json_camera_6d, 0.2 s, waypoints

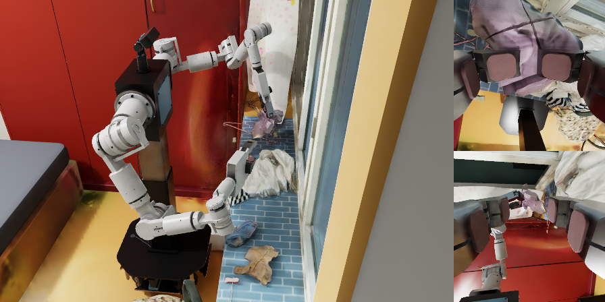R 115 1 1789, 35 -41 84, -5 89 46, 72. L 227 -171 2114, 26 86 44, 12 43 -90, 4. Camera 1276, 0 -83 -56
{"right": {"position": [0.115, 0.001, 1.789], "rotation": [0.935, 0.206, -0.290, -0.054, 0.888, 0.457], "gripper": 0.072}, "left": {"position": [0.227, -0.171, 2.114], "rotation": [0.958, -0.288, -0.008, 0.121, 0.428, -0.896], "gripper": 0.004}}

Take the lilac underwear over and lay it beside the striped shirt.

{"right": {"position": [0.120, -0.045, 1.832], "rotation": [0.952, 0.173, -0.254, -0.010, 0.844, 0.537], "gripper": 0.072}, "left": {"position": [0.217, -0.149, 2.011], "rotation": [0.960, -0.204, -0.191, -0.129, 0.285, -0.950], "gripper": 0.004}}
